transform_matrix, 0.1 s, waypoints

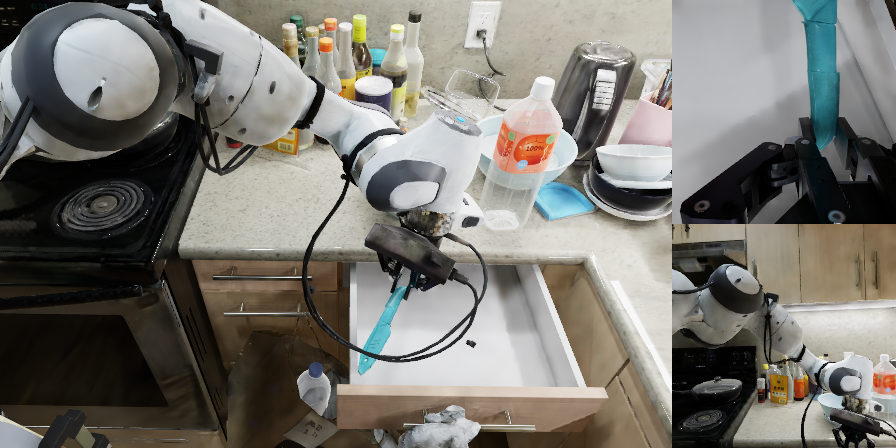R 588 -290 -19, -10 11 -99, 17 98 9, 22. Camera 33 -372 655, 68 26 -68, 35 -94 0
matrix: -0.980 0.173 -0.098 0.588 0.162 0.981 0.111 -0.290 0.115 0.093 -0.989 -0.019; gripper: 0.022

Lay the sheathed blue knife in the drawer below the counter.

matrix: -0.979 0.193 -0.067 0.603 0.185 0.977 0.110 -0.303 0.087 0.095 -0.992 -0.080; gripper: 0.000
